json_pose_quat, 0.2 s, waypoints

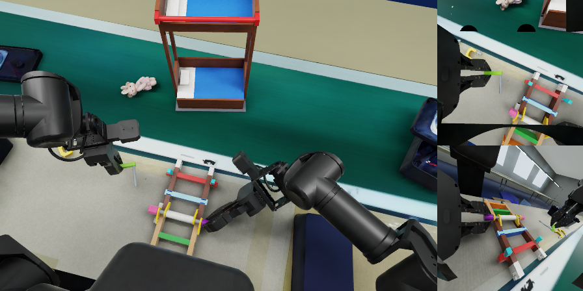R 238 11 33, -57 65 -51, 67 0 -74, 20. L 328 312 70, 2 1 -100, -91 -42 -3, 11. Camera 126 -43 881, 38 10 -92, 25 -97 0
{"right": {"position": [0.238, 0.011, 0.033], "rotation": [0.493, -0.705, -0.508, 0.046], "gripper": 0.020}, "left": {"position": [0.328, 0.312, 0.070], "rotation": [0.013, -0.841, 0.540, -0.006], "gripper": 0.011}}

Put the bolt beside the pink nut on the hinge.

{"right": {"rotation": [0.493, -0.705, -0.507, 0.046], "gripper": 0.008}, "left": {"position": [0.334, 0.259, 0.060], "rotation": [0.007, -0.752, 0.659, -0.002], "gripper": 0.000}}
